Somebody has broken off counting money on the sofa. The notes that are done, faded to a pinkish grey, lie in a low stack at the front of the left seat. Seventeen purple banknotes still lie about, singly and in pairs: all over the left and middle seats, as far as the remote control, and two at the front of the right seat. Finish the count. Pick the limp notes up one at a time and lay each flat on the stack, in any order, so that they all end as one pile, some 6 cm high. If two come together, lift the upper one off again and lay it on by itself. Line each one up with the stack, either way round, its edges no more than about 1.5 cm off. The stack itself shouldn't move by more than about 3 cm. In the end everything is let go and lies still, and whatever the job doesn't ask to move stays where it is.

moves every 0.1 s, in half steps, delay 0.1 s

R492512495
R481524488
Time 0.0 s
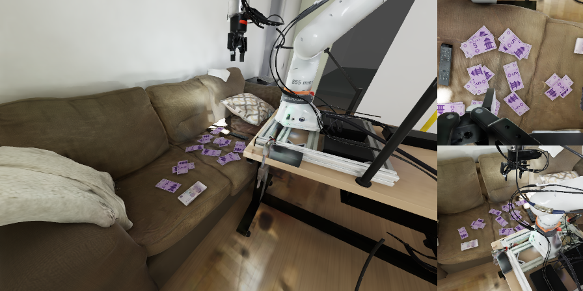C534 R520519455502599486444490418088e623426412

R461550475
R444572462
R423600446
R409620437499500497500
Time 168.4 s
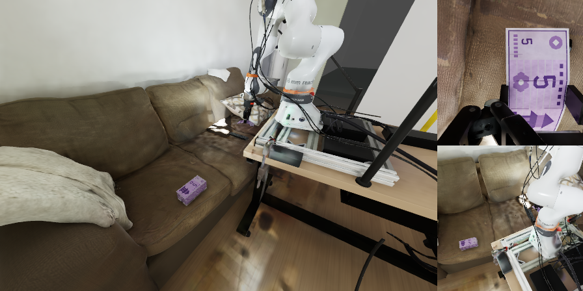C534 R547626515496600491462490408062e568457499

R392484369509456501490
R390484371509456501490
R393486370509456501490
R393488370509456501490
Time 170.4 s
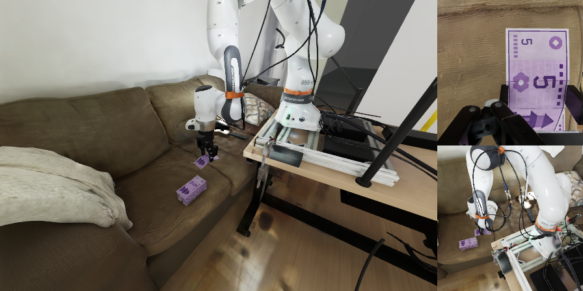C534 R478622397500600497570498428062e519458415

R406548354506482499490
R411566367506488499490
R433588408503496499490
R449602442
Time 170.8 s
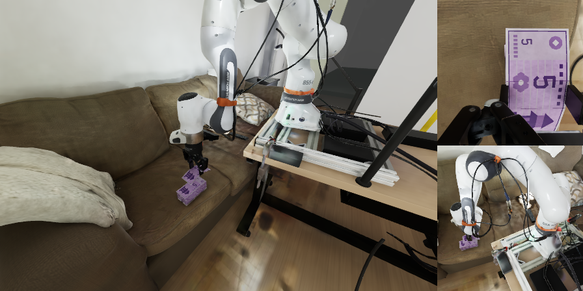C534 R468626376500600498577499436062e519465406

R466596471
R473582487
R475554491
R477532492
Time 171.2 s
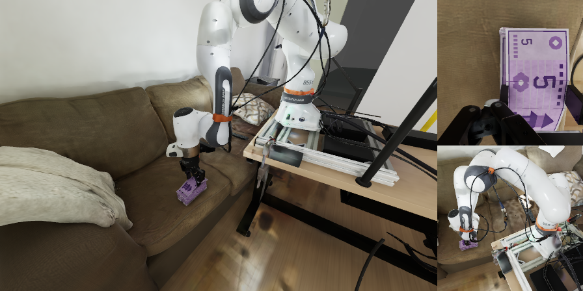C534 R466637374501600498577498436062e516475403

R478516493
R480510494
R483508494
R484510495
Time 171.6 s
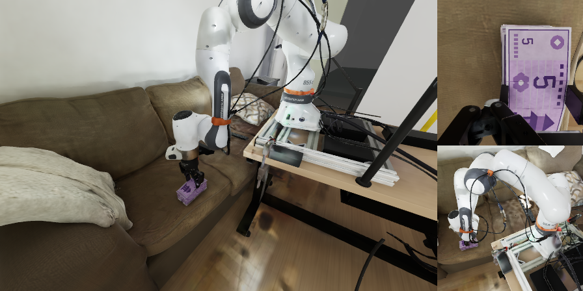C534 R465638373501600498577498436062e515477403

R488510497
R494510498
R497506501
hold
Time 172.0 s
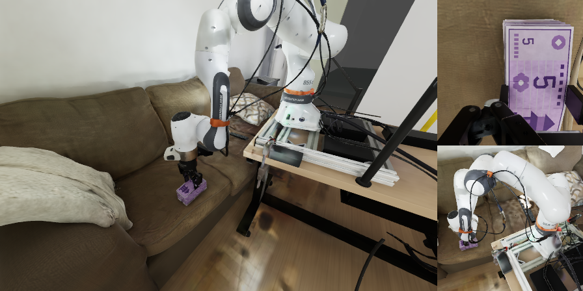C534 R464640373500600498575499434062e515478403

hold
hold
hold
hold
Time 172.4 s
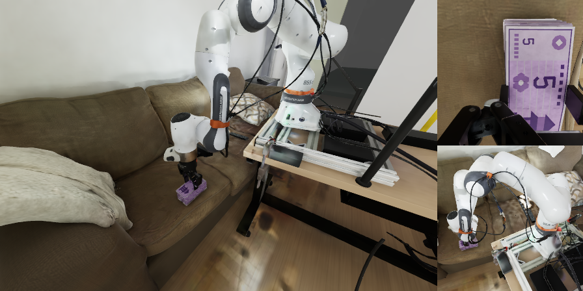C534 R463640373500600499575499434062e515479402

hold
hold
hold
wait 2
R502498501500500500526
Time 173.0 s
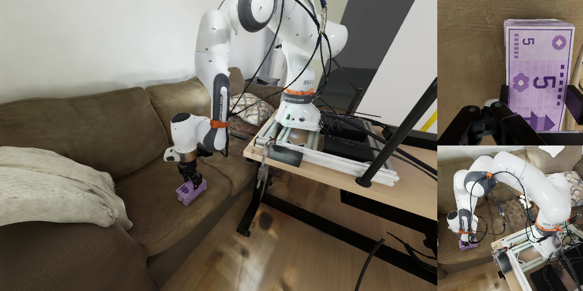C534 R463640373500600499576499435062e515479402

R502496501500500500526
R502480501500500500526
R502464501500500500520
R502428501500500500511
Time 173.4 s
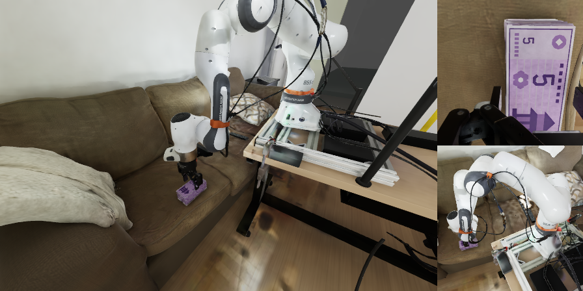C534 R463639373500600499576500435085e516477402

R506398502
R510368504
R514352504
R519358503
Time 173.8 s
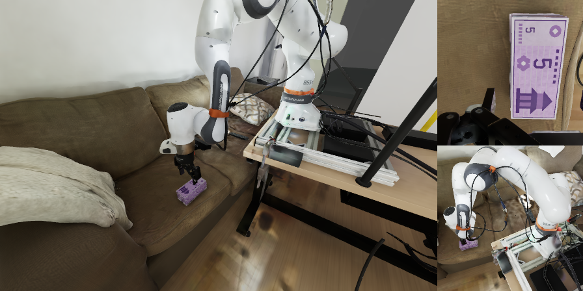C534 R461625373499600500576501435088e519467404

R522374502
R524406503
R523432505
R519462503
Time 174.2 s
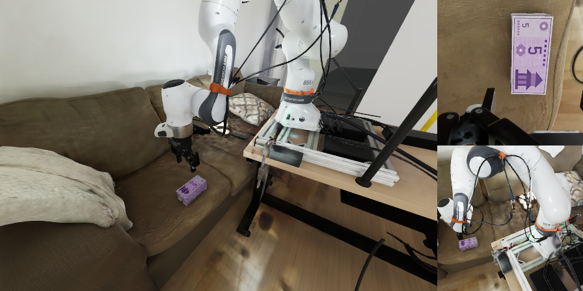C534 R461609373499600501576501435088e524455406

R516480501
R513490499
R511494498
R509494496
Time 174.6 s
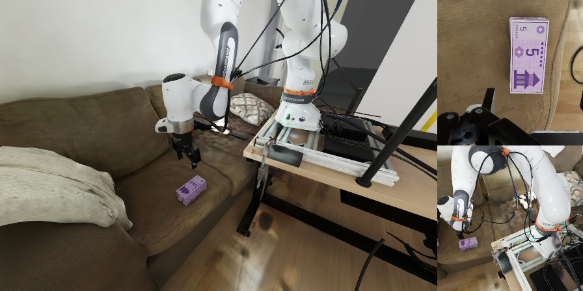C534 R463608373500600501576501435088e525452407

R507494497
R504494498
R501496498
hold
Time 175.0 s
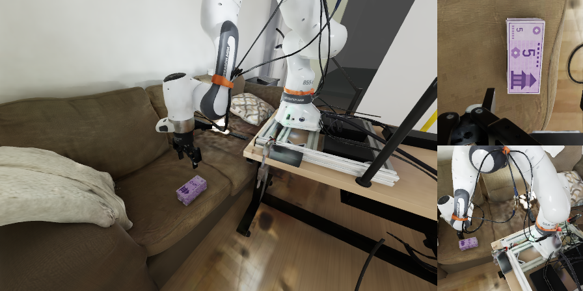C534 R463607373500600500575500434088e525452408

hold
hold
hold
hold
hold
